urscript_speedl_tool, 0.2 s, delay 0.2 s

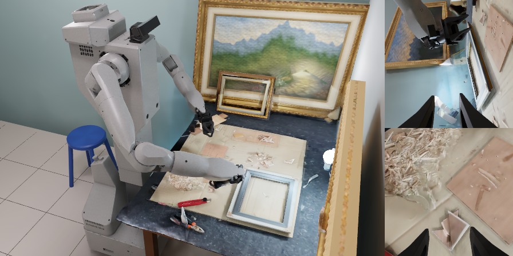R 111 1242 1335, -47 72 51, 82 14 55, 43. L 103 1170 1653, 17 1 -99, 13 99 3, 26. Camera 1301, 0 56 83, 100 0 0

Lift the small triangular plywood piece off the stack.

speedl(in_tool([0.008, 0.007, 0.002, -0.03, 0.01, -0.01]), a=5) # right
rq_move(131) # right
speedl(in_tool([-0.001, 0.002, -0.003, -0.01, 0.00, 0.00]), a=5) # left
rq_move(176) # left
